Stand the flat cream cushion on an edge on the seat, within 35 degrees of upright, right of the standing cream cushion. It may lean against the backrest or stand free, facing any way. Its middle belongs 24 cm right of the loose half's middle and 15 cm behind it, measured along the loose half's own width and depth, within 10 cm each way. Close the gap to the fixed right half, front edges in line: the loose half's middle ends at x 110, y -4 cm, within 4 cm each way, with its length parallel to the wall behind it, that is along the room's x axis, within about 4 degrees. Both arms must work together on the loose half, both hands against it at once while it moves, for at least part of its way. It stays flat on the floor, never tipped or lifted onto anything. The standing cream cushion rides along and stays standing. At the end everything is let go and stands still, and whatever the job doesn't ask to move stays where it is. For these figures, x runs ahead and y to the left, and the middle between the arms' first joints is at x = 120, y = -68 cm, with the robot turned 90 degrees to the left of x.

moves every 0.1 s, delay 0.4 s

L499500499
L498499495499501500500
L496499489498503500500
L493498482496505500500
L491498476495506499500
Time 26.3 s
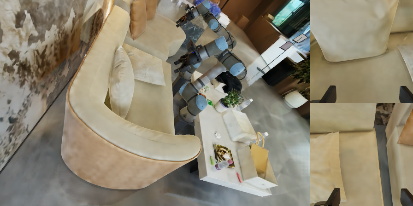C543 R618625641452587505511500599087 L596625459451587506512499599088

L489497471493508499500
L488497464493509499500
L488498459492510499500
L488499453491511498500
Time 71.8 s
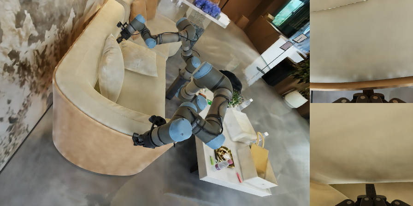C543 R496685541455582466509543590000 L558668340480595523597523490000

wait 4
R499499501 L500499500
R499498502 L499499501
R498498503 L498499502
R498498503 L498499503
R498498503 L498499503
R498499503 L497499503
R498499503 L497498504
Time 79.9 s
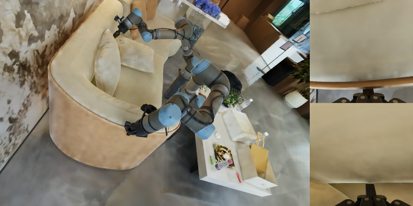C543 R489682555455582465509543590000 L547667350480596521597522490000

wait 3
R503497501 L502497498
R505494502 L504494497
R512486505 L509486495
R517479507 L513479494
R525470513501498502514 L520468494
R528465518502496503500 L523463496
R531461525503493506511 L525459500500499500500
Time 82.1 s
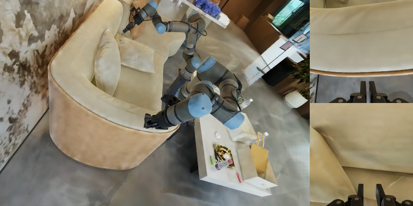C543 R510659573451579463489536593022 L561642352477595523597524499007

R510488510501496503500 L500494508502495501500
R509489509501497503500 L500493508502494501500
R509488509501497503500 L500493507502495500500
R509488509501497502500 L500493508502495500500
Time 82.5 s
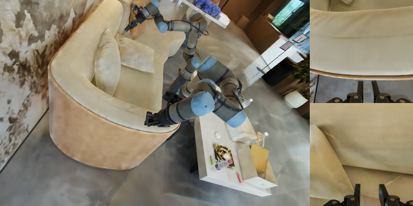C543 R513655576451578463485535593031 L561641354476594525597524505015

R509490508501497502500 L500495507502496500500
R509491508501497502510 L499495508502496501508
R509490508501497502510 L499495507502495501508
R509488509501497503509 L499494508502494501508
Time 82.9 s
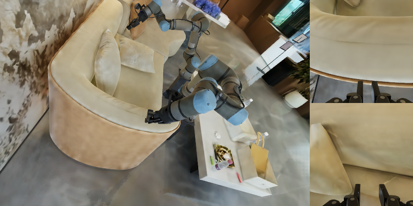C543 R516652579450577462480533592031 L561639356474593525596524512015

R510488509501497503500 L500494508502494501500
R510488509502497503500 L500494508502495501500
R510488509502497502500 L500493508502495501500
R509489509501497502500 L499493507502495500500
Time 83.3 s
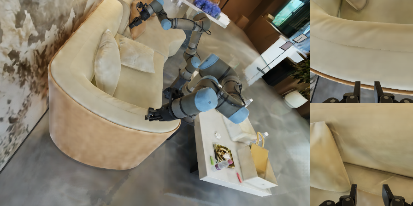C543 R518649582449577461476531592041 L560637359471592526595525519023

R508491508501497502500 L500495506502495500500
R508491508501497502509 L500495506502496500508
R509490508501497502509 L500494508502495501508
R510489509501497503509 L499494508502495501508
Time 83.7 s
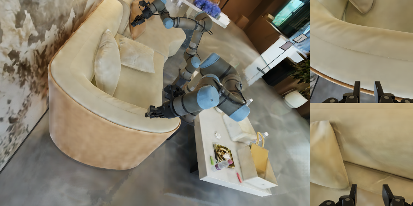C543 R522645586448576461471528592041 L560635362469591527593525525023

R510489509501497503500 L499494508502494501500
R509488509501497503500 L499494508502495501500
R509488510501497502500 L500493508502495501500
R510489509501496502500 L499494508502495501500
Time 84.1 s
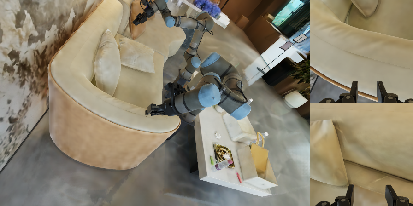C543 R524642589448575460467526591050 L560633364466590527592524532032

R509491508501497502500 L500495506502495500500
R509491507501497502509 L499495507502495500508
R509490508501497502509 L499494507502496500508
R510489509501497503509 L499493509502495501508
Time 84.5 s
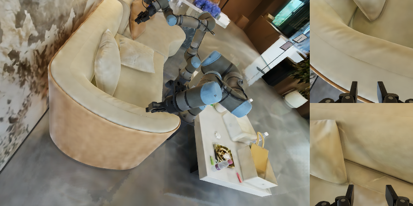C543 R527638592447574459463523590050 L559631367464589528589524538032

R510489509501497503500 L500494508502495501500
R510489509502497503500 L500494509502494501500
R509488510502497502500 L499494508502495501500
R510489510501497502500 L499494508502495501500
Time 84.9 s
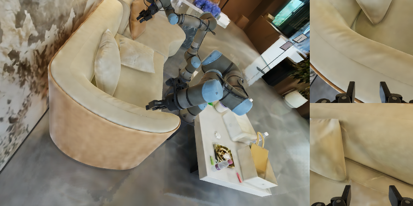C543 R530635595447573458459521589059 L559630369462588528587523544040

R508491507501497502500 L499495507502496500500
R508490507501497503509 L499495507502495500508
R508490508501497502509 L499495507502495500508
R510489510501497502509 L499493508502495501508
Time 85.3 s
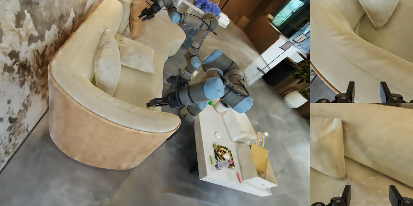C543 R534631599446573457455518587059 L559628372459587528583523550040

R510489509501497502500 L499494509502495501500
R510488509501497503500 L499494509502495501500
R510489509501496503500 L499494509502495501500
R510489509501496503500 L499494508502495501500
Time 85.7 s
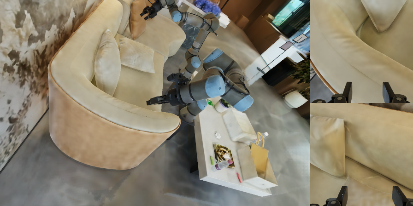C543 R536628602446572456451516586069 L559626374457586528580522556048

R508491507501497502500 L500495507502496500500
R508491507501498502510 L500495507502495500508
R509490508501497502510 L499495507502495500508
R510488509502497503509 L499494508502494501508
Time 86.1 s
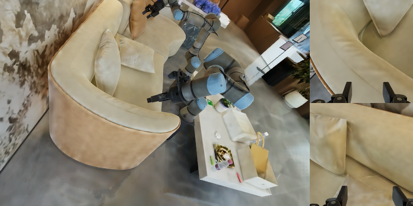C543 R539624605445570455447512584069 L558624377454585527576521562048

R510489509502497502500 L499494508502495501500
R510488509501497503500 L499494509502495501500
R510489510501497503500 L499494509502495501500
R510488509501496503500 L499494509502495501500
